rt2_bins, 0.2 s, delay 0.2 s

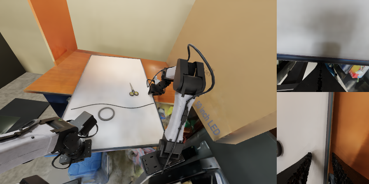R 421 -357 33, 35 21 -91, -16 -95 -28, 43. L 111 120 22, 1 -5 -100, -9 -100 4, 0. Camera -77 15 566, 67 -34 -66, -33 -93 16

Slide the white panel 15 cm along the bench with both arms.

0 128 129 128 128 128 128 141 128 128 128 128 128 128 255
